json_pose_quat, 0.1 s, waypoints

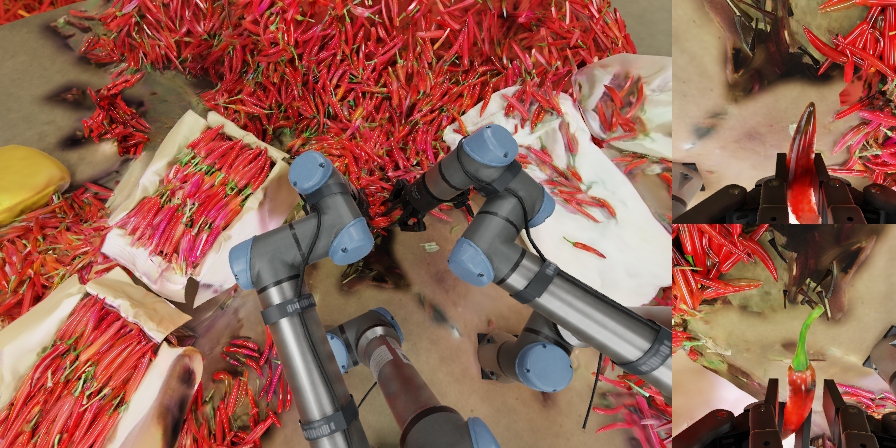R 343 123 330, -13 40 -91, -95 -30 0, 32. L 333 175 312, 1 -43 -91, 100 2 0, 18. Camera 98 248 1024, 31 2 -95, 4 -100 -1
{"right": {"position": [0.343, 0.123, 0.330], "rotation": [0.128, -0.786, 0.579, 0.176], "gripper": 0.032}, "left": {"position": [0.333, 0.175, 0.312], "rotation": [0.155, 0.682, 0.698, -0.153], "gripper": 0.018}}

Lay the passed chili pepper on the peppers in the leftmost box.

{"right": {"position": [0.342, 0.107, 0.341], "rotation": [0.128, -0.786, 0.579, 0.177]}, "left": {"position": [0.331, 0.183, 0.312], "rotation": [0.155, 0.682, 0.698, -0.154], "gripper": 0.017}}
